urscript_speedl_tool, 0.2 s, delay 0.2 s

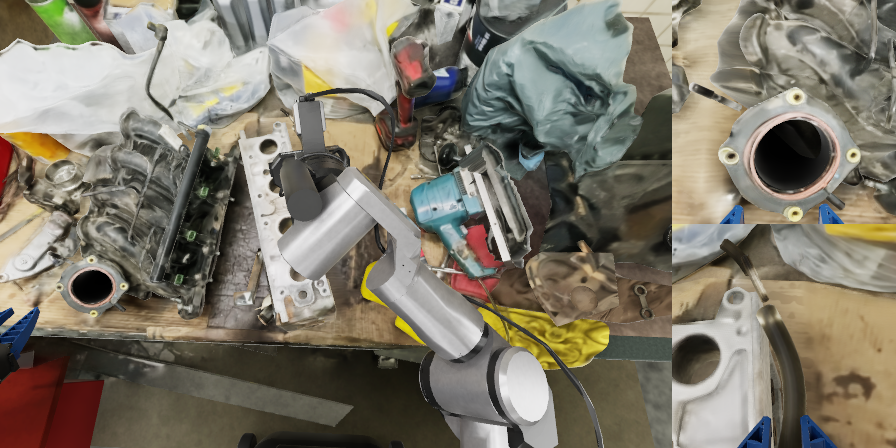R -58 559 341, -21 66 72, 97 8 21, 13. L -423 492 55, -1 70 71, 100 0 2, 30. Camera 756, 0 94 35, 100 0 0

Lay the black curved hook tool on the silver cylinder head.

speedl(in_tool([-0.035, -0.084, 0.034, -0.01, -0.04, 0.01]), a=5) # right
rq_move(255) # right
speedl(in_tool([0.000, 0.000, 0.000, 0.00, 0.00, 0.00]), a=5) # left
rq_move(179) # left
